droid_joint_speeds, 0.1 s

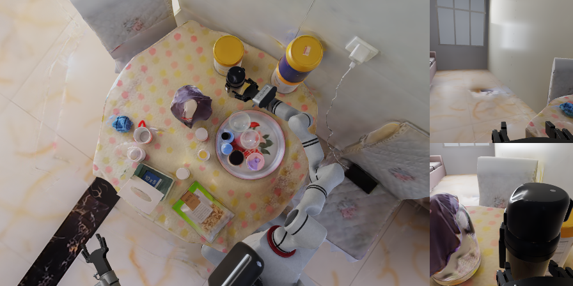R joints 0 86 -67 -68 -100 -45 135, 450 -539 158, 84 -1 -55, -1 -100 0, 62. L joints -11 -119 50 85 110 57 -120, 515 320 213, 92 -28 -28, -28 -96 5, 63. Camera 305 -203 1534, 6 -6 -100, -78 -63 -1

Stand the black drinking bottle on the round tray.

[-0.11, -0.06, 0.09, 0.03, 0.20, -0.11, -0.12, 0.66, 0.00, 0.00, 0.00, 0.00, 0.00, 0.00, 0.00, 0.00]
